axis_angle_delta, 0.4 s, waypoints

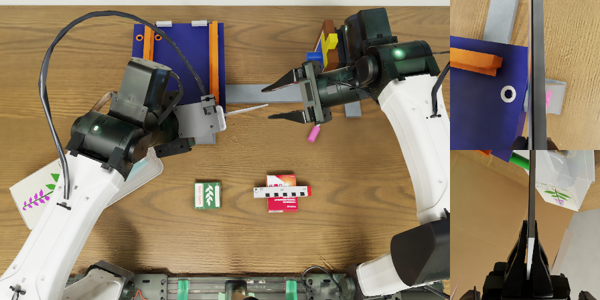R 317 -56 293, 0 86 -50, -90 -22 -38, 42. L 302 89 245, 43 -42 -80, -90 -22 -37, 3. Camera 22 31 890, 33 -1 -94, 0 -100 1

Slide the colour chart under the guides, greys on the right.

right position: -0.3 -1.7 -0.5; rotation: -0.01 -0.77 -0.64 15.2; gripper: 4.3
left position: 0.0 0.0 0.0; rotation: -0.44 -0.86 -0.27 0.1; gripper: 0.0
